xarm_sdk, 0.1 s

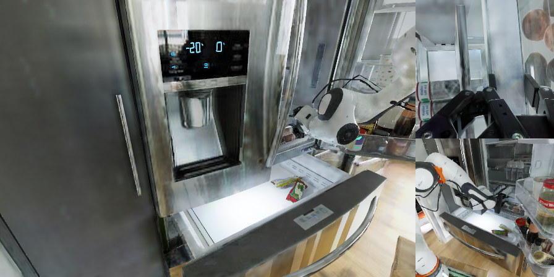R 628 -341 415, 76 -61 -23, -19 13 -97, 37. Camera 268 547 747, 65 -63 -43, -70 -71 -2
arm.set_servo_cartesian([627.6, -341.4, 414.7, -103.2, -0.7, -128.7])
arm.set_gripper_position(363)

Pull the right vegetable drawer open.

arm.set_servo_cartesian([601.3, -333.4, 417.6, -103.1, -0.2, -128.5])
arm.set_gripper_position(0)
